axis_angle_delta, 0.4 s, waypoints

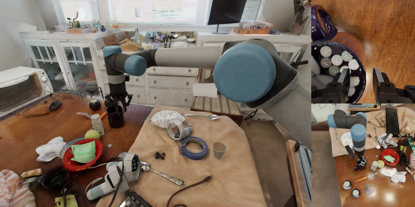R 863 61 93, 0 0 -100, -86 -51 0, 26. Camera 370 510 511, 46 -72 -52, -85 -53 -1

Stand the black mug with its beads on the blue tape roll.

position: 0.0 -0.3 -1.1; rotation: 0.27 0.25 -0.93 0.5; gripper: 0.0
